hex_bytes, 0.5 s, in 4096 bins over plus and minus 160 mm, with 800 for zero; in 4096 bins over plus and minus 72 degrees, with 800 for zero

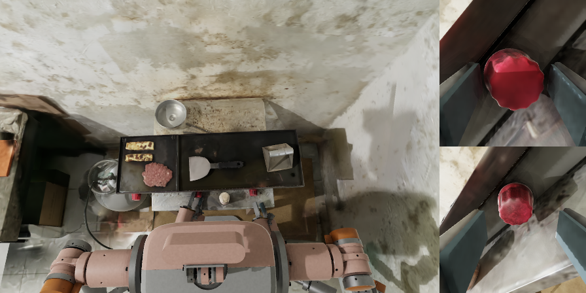R 165 1282 167, -25 19 95, 68 73 3, 48. L -124 1290 209, 25 6 97, 66 72 -21, 47. Camera 1324, -1 94 34, 100 1 0

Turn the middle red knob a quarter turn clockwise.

80080080080080080067781C78966A7508157D168E
